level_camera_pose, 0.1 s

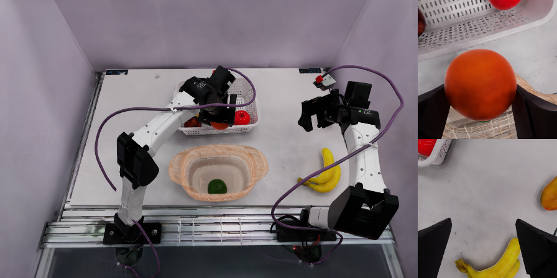R 338 742 516, -33 65 69, 91 1 42, 84. L 26 765 513, 24 89 38, 96 -18 -20, 73. Camera 959, -2 86 50, 100 2 0
R585685379467565569591501542084 L507691378524589538596482480073

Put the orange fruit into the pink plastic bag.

R585685379467565569591501543084 L506691366513589543599490490032
